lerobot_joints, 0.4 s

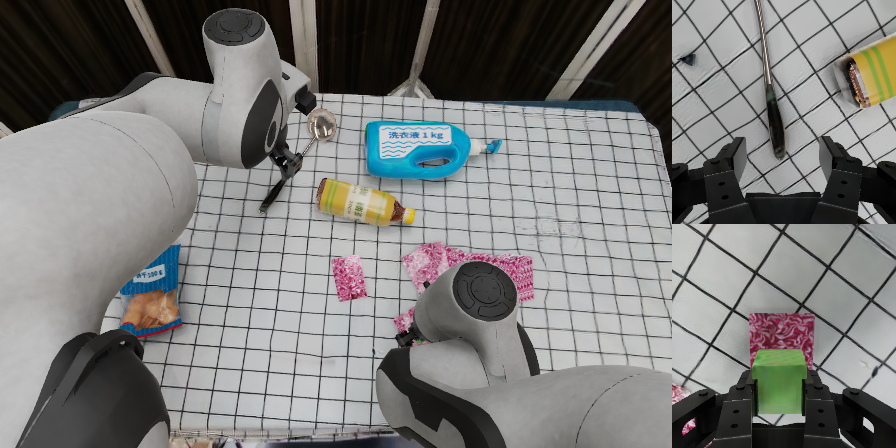R joints 15 2 2 -165 3 167 115, 337 -150 49, 0 1 -100, -56 83 1, 26. L joints -18 24 8 -112 -5 136 -16, 608 134 133, 1 -1 -100, -58 -81 0, 53. Camera 231 5 841, 35 1 -94, 6 -100 1
{"right_j1.pos": 14.7, "right_j2.pos": 2.4, "right_j3.pos": 1.7, "right_j4.pos": -164.5, "right_j5.pos": 2.9, "right_j6.pos": 167.0, "right_j7.pos": 114.5, "right_grip.pos": 30, "left_j1.pos": -18.1, "left_j2.pos": 23.6, "left_j3.pos": 7.9, "left_j4.pos": -112.2, "left_j5.pos": -5.4, "left_j6.pos": 136.2, "left_j7.pos": -16.4, "left_grip.pos": 62}

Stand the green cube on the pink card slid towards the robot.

{"right_j1.pos": 15.7, "right_j2.pos": 6.9, "right_j3.pos": 0.7, "right_j4.pos": -163.8, "right_j5.pos": 0.6, "right_j6.pos": 170.7, "right_j7.pos": 116.4, "right_grip.pos": 1, "left_j1.pos": -19.2, "left_j2.pos": 30.2, "left_j3.pos": 9.0, "left_j4.pos": -103.3, "left_j5.pos": -6.0, "left_j6.pos": 132.9, "left_j7.pos": -23.6, "left_grip.pos": 58}
